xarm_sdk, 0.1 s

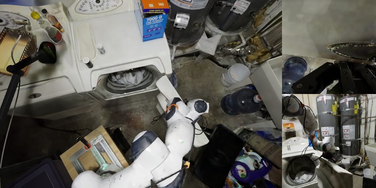R 701 37 -110, 20 3 -98, -4 100 2, 0. Camera 316 115 973, 14 19 -97, 80 -60 0
arm.set_servo_cartesian([701.1, 37.0, -109.8, 178.7, 11.5, -177.9])
arm.set_gripper_position(4)

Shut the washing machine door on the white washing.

arm.set_servo_cartesian([600.1, 46.5, -98.9, 180.1, 12.3, -175.6])
arm.set_gripper_position(0)
